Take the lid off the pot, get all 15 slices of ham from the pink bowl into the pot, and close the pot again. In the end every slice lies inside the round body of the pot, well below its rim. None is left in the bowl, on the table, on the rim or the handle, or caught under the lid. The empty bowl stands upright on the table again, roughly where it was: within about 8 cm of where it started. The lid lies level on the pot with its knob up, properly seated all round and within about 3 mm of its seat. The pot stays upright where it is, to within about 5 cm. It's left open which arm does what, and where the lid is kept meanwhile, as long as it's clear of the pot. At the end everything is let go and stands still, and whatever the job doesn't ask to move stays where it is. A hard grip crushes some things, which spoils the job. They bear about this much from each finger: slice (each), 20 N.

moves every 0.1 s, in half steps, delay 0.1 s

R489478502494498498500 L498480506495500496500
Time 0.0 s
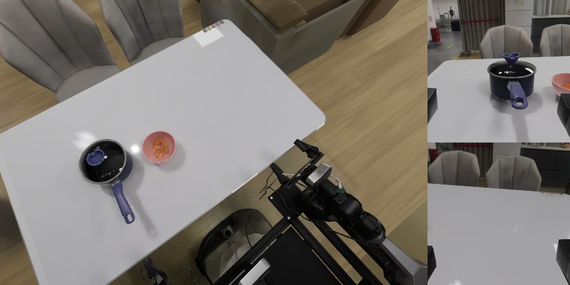C570 R556650298433514573573493568093 L446647216442499581581509558093

R478456506488494496500 L495460514492500491500
R453422517481490496500 L485428531485502484500
R432388525478486496500 L479398546484502481500
R424394533480488497460 L473402554486502482500
R424412533481490499460 L471418556487502483500
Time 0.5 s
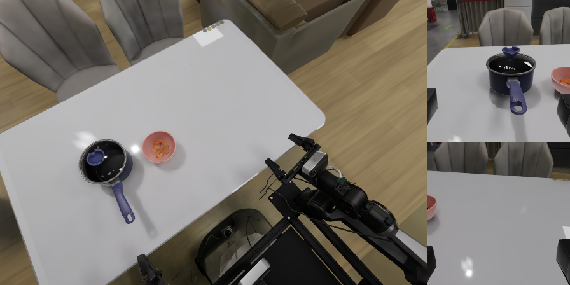C570 R549642301431529566569498573085 L443638220442514580582509557093

R426430533483492500463 L473434557489502485500
R424440533486492499482 L472442559489502485500
R421446534486492499494 L471448563491502486500
R418448534487494501500 L470450565492502487500
R416454533487494501500 L468458568492502487500
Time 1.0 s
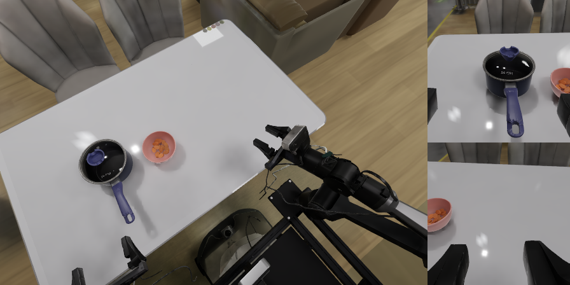C570 R534635308429542556564506576040 L437629231445531578583506556093

R415462532490494500500 L468462568493502490500
R416462530493494500500 L469464569493502490500
R416468527493494500500 L471470570493500490500
R416472527493494500500 L469474569494500491500
R415474525494494501500 L468476568494500491500
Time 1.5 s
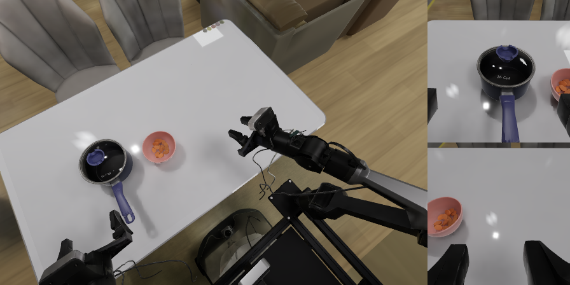C570 R516636314430554548562512578040 L429628246449545573583504555093

R417478521494494501500 L470478568496502492500
R417482519494494501500 L472480569496502492500
R420482518495496504500 L473484567496502492500
R421484514495496504500 L476488564496502492500
R422484512495496504500 L477490562498502493500
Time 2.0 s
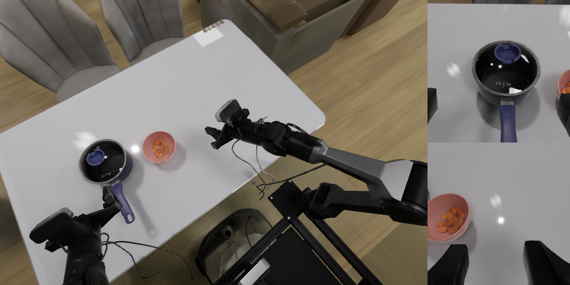C570 R499644319433563540560514579040 L420632260453556568583503555093

R423484510496496505500 L479490562498500493500
R425486507496496505500 L481490560499500494500
R428486504496496505500 L482492559499500494500
R428486504496496505500 L481492556498500496500
R430486501496498505500 L483492554498500496500
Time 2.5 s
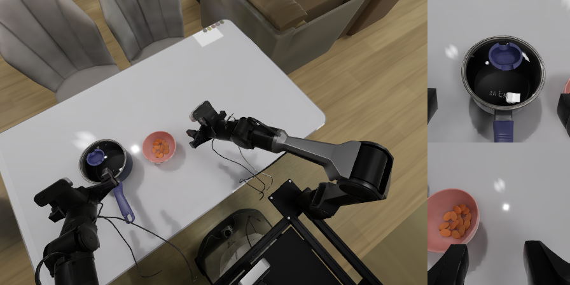C570 R484656321436570533559517579040 L414641273457566562583501555093

R433486500497498508500 L484492553498500496500
R437480498497498508500 L486488547501500496500
R456462500501498508500 L495474531
R461452499503498510500 L499466524504502501500
R465448497505498511500 L502460521506502502500
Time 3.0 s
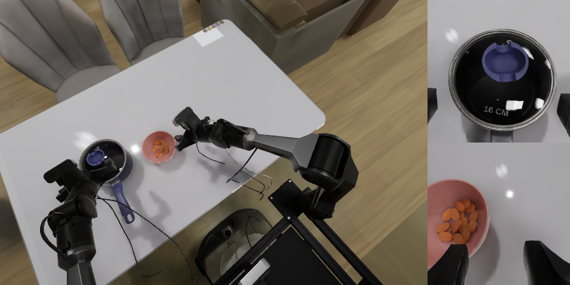C570 R472669321440575527559519579040 L408652282461573556583501556093

R467446498503498512500 L502458521506500502500
R471442499503498512500 L504456518507500500500
R473434500505498514500 L507450515509500502500
R476426499508498513500 L506444512508500503500
R477424498508498513500 L507440510509500504500
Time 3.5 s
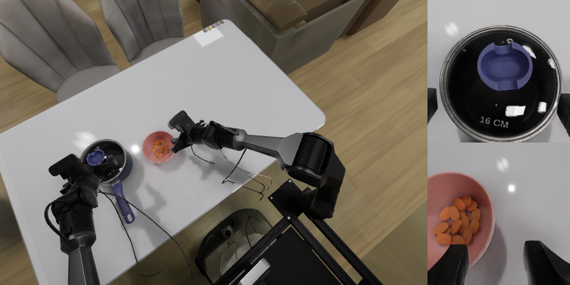C570 R468675320441577524559520578040 L406658286463575554583501556093

R478422499508498513500 L508440509509500504500
R479424502508498513500 L508440509509502504500
R479422502508498513500 L507438510510502503500
R483418503508498513500 L508434506509502504500
R486412502508498513500 L510430503509502504500
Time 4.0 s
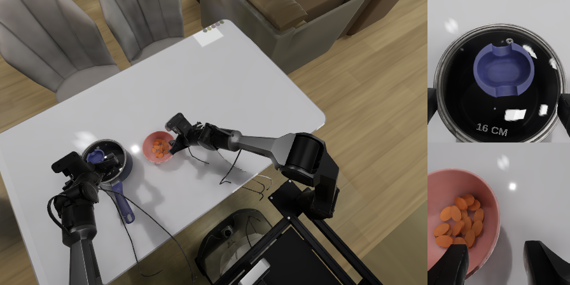C570 R466678320442578523559520578040 L406660288463576553583501556093

R489410502508498513500 L510426500512500504500
R490408503507498515500 L512426501512500504500
R490408503508498516500 L512426501511500505500
R489408502509498514500 L510426500512500504500
R492416501508500513500 L510432500512500504500
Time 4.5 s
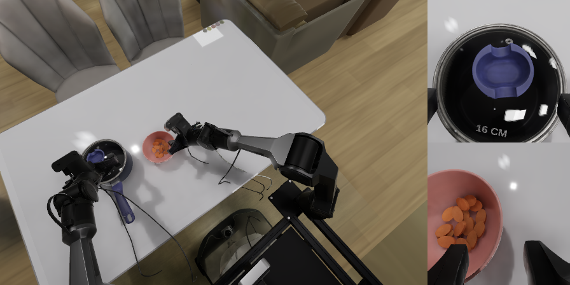C570 R465677320441578523558521579040 L406659288464577553583501556093

R495434504507500510500 L507446500509500504500
R497462500504500505500 L504468501506500502500
R500486500 L504490501
hold
hold
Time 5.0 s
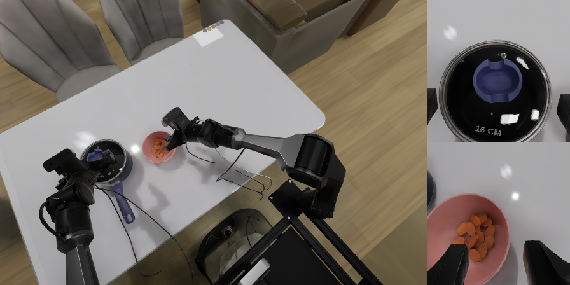C570 R464668320438574525557521579040 L407652289462573556583500556093

hold
R494510505 L496512505
R487520511 L492520511
R477540518 L485536521
R471558523499502502500 L478552531
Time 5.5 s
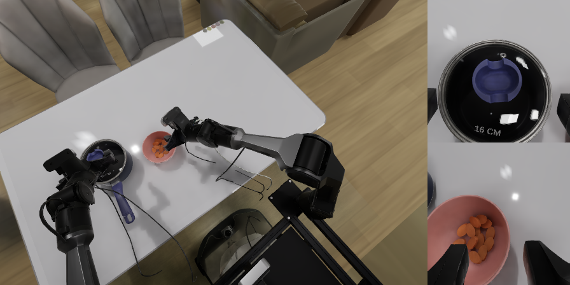C570 R463668321438574525557521579040 L407653289462574556583500556093

R468566524 L474556535
R468566524 L471554536
R473556523 L474542533
R479546519 L474532528
R485534517 L479520522
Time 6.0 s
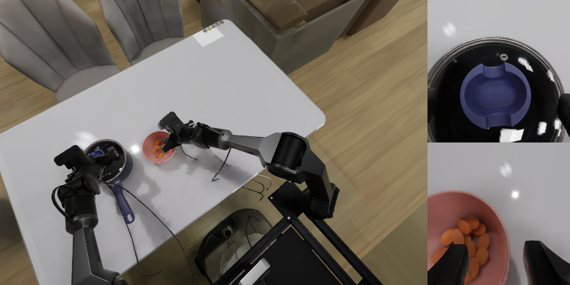C570 R457682323438575525557521579040 L403664295463575555583499556093

R488524516 L480514517
R492512514502502504461 L485506511502500504460
R496502512502502504461 L487502508502500504460
R497498510500502503477 L489498505502500504460
R498498509 L490496503502500504460
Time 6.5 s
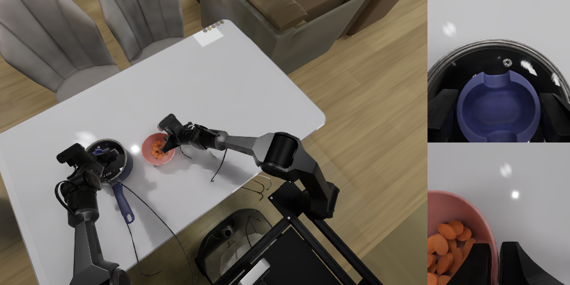C570 R456686324438575525557521579005 L402667297463575555583499556059

R498498509 L492496504502500504460
R498498509 L492496504502500504460
R500498507 L492496504
R500490507 L493492502
R499484504 L493488502
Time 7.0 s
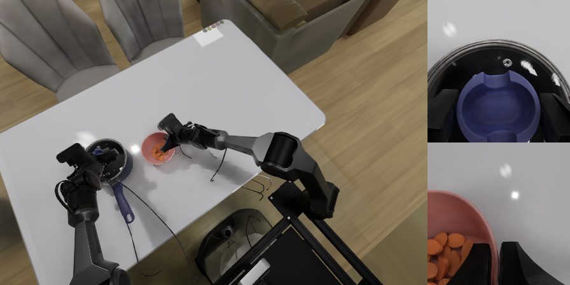C570 R456686325438574525557521579005 L401667297463575555583499556059

R499464502 L495474504
R500442500 L496460502
R498412499 L496438499
R498386499 L496416499
R498410499 L497426498
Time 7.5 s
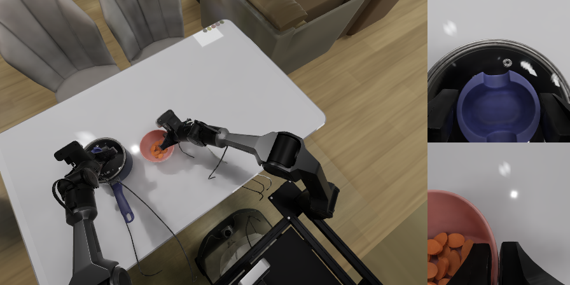C570 R456679326439575525558520579005 L401664298463575555583500556059

R501446498 L500446497
R501478498 L501462496
R502490497 L499466494
R501488498 L498466496
R500488497 L498464496
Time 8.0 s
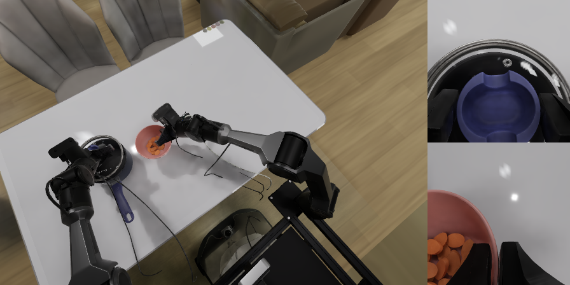C570 R455672326438575525557520579005 L401660298464576554583500556059

R500488497 L498468499
R498488499 L498478499
R498490499 L500490500
R498494499
hold
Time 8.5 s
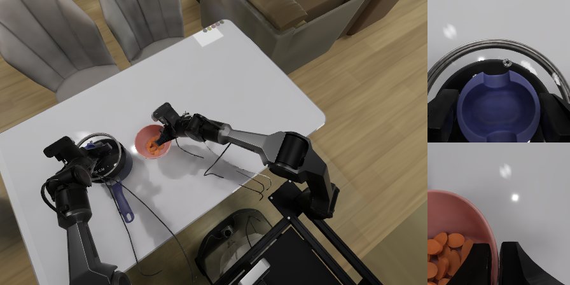C570 R455670326438574525557521579005 L401656298463574556583500556059

hold
hold
R497482500507494500497 L485502487500496500490
R493466502513490499497 L470502473500492500490
R487444501521482498497 L451502455500488500490
R484430501527478497497 L437502444500484500490
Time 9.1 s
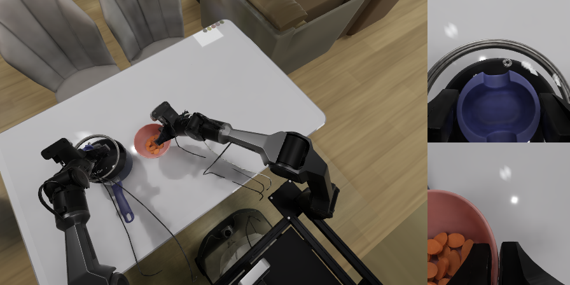C570 R454667326437573526555518582005 L399656296462574555582500558059

R486440499524480498497 L444500451502486501490
R484442495526478499497 L443498453502484501490
R480442493528476498497 L442498450502484501490
R482452491524480498497 L449500458502486501490
R477448491524480501497 L447502454502486501490
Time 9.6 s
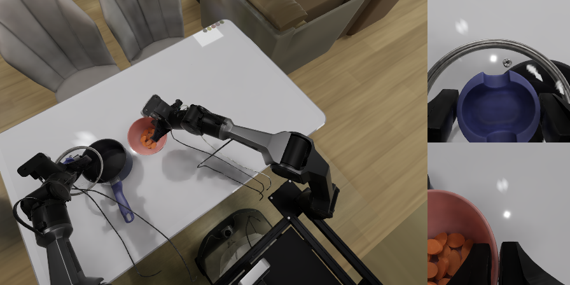C570 R451654328433569528541502591005 L387656285456575550575500566059

R472446487528478503497 L441502449502484501490
R475456487526480502497 L449502455502486501490
R471460486526480502497 L445502453502484501490
R467460484528480503497 L441502449502484501490
R469468485525482503497 L448502457502486501490
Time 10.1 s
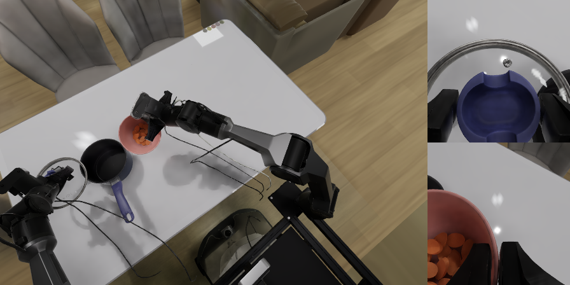C570 R446642326428562530528487595005 L376656275451575545567500574059

R465466484526482505497 L444502451503484500490
R460464483527482507497 L438502449502484501490
R465468484524484508497 L446504458502486501490
R458464479530482510497 L451508462500488500490
R451456476535480513497 L454512464500488497490
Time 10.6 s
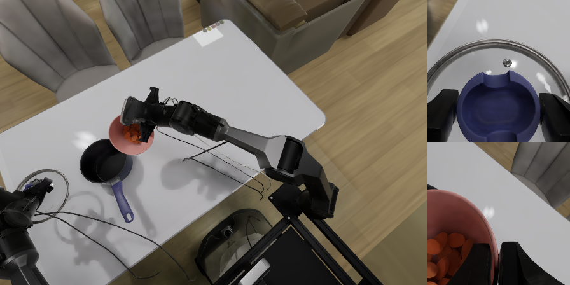C570 R439635324422556530515470594005 L364654264445573540559500581059

R441452472540478517497 L469514478500492497490
R438450469542478521497 L485514489
R438454467542480524497 L495512496
R436458466541482525497 L499512502
R437462464541484525497 L499512502
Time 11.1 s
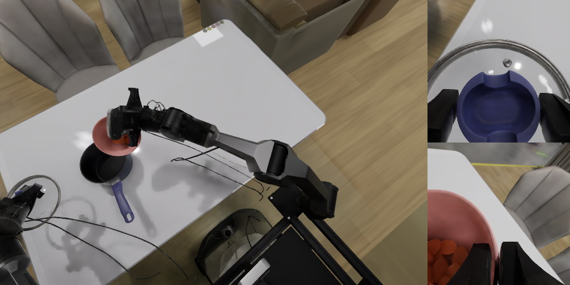C570 R427628319414541529504448585005 L360654260443573537555500583059

R440464463543486526497 L499512502
R444472464543486529497 L499510502
R446476465545488530497 L499506502
R449482465545490533497
R453484463544492535497
